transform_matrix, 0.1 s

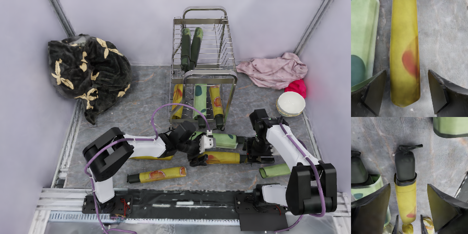R 182 -274 67, -4 -10 -99, -100 5 4, 57. L 192 -97 47, -4 -83 -56, -100 3 3, 65. Camera -158 12 962, 51 2 -86, 0 -100 -2
right matrix: -0.044 -0.998 -0.042 0.182 -0.994 0.048 -0.102 -0.274 0.104 0.037 -0.994 0.067; gripper: 0.057
left matrix: 0.009 -0.999 -0.039 0.192 -0.557 0.028 -0.830 -0.097 0.830 0.029 -0.557 0.047; gripper: 0.065

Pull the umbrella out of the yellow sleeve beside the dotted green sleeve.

right matrix: -0.030 -0.999 -0.016 0.189 -0.994 0.031 -0.102 -0.273 0.103 0.013 -0.995 0.042
left matrix: -0.007 -1.000 -0.018 0.194 -0.545 0.019 -0.838 -0.108 0.839 0.004 -0.545 0.028
